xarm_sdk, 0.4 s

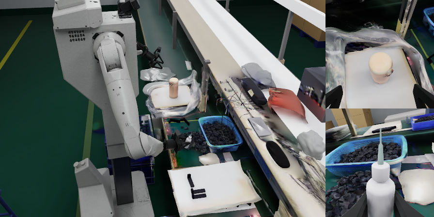R 405 -191 112, 98 15 -14, 12 -97 -21, 31. L 397 465 315, 76 -27 -60, -34 -94 -1, 89. Base. Head -5 64. Camera -69 -1538 1329, 19 80 -56, 97 -23 0
right.set_servo_cartesian([405.0, -190.8, 112.1, -123.5, -75.7, -48.6])
right.set_gripper_position(291)
left.set_servo_cartesian([397.2, 465.0, 315.4, -178.8, -53.3, -21.0])
left.set_gripper_position(838)
base.move(0.0, 0.0, 0.0)
head.move(-5.2, 64.4)

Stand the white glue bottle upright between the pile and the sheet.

right.set_servo_cartesian([394.1, -224.9, 69.5, -0.4, -88.8, -177.7])
right.set_gripper_position(0)
left.set_servo_cartesian([397.3, 465.1, 315.5, -178.9, -53.3, -20.9])
left.set_gripper_position(850)
